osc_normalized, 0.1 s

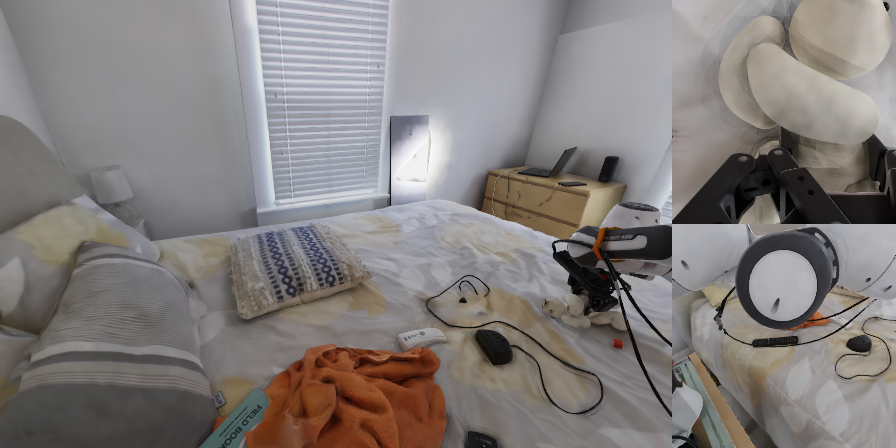R 675 -485 39, 13 -10 -99, 94 -31 16, 52. Camera 281 422 600, 88 -28 -38, -32 -95 -2

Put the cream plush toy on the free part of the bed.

[0.000, 0.000, 0.000, 0.000, 0.000, 0.000, 0.69]
